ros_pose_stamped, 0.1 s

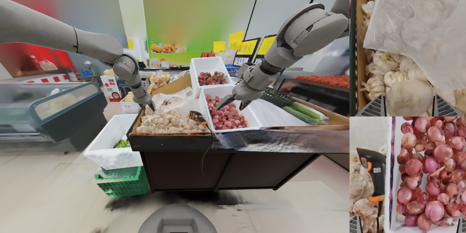R 505 -264 233, 51 2 -86, 3 -100 0, 119. L 652 200 148, 52 -4 -85, -16 -99 -5, 60. Base. Camera 46 24 474, 84 0 -54, 0 -100 0
right_pose: {position: {x: 0.5045, y: -0.2641, z: 0.2331}, orientation: {x: -0.964, y: -0.016, z: -0.265, w: 0.005}}
right_gripper: {position: 0.1188}
left_pose: {position: {x: 0.6524, y: 0.2004, z: 0.1480}, orientation: {x: -0.959, y: 0.085, z: -0.270, w: 0.002}}
left_gripper: {position: 0.0602}
base: {forward: 0.0000, left: 0.0000, turn_left: 0.000}

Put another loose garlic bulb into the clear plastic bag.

right_pose: {position: {x: 0.5046, y: -0.2641, z: 0.2330}, orientation: {x: -0.964, y: -0.016, z: -0.266, w: 0.004}}
left_pose: {position: {x: 0.6586, y: 0.1989, z: 0.1523}, orientation: {x: -0.959, y: 0.077, z: -0.274, w: 0.004}}
left_gripper: {position: 0.0557}
base: {forward: -0.0001, left: 0.0001, turn_left: 0.000}
